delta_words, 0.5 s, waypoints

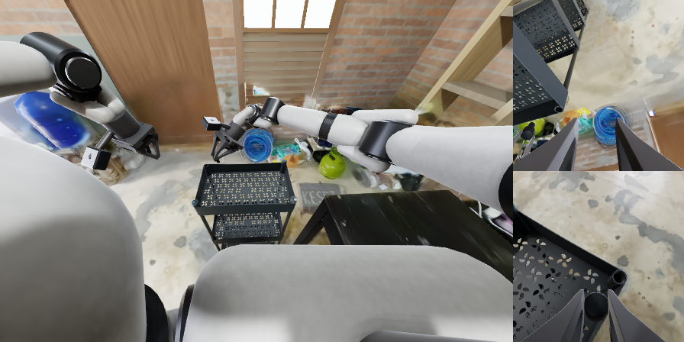R -138 357 409, -64 68 -36, -55 -9 83, 19. L -295 293 339, 7 98 19, -93 0 36, 31. Base. Camera 1326, 1 73 69, 100 -2 0

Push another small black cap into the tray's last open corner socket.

R left 20 down 3 away 11 tipnear 7 cw 3 tipleft 7 close 19 L right 0 open 1 B500500500
